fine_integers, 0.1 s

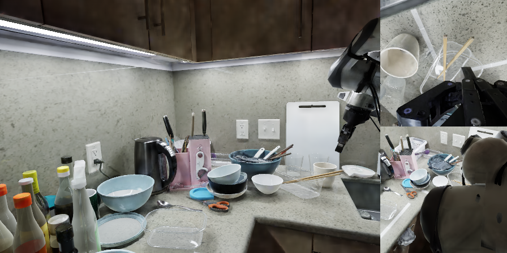R 518 -481 209, 31 4 -95, -19 98 -2, 0. Camera 171 472 448, 79 -60 -15, -61 -79 -5
51813,-48074,20895,-2760,28098,115,43

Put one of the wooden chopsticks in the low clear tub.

51843,-48100,20923,-2745,28086,114,2839
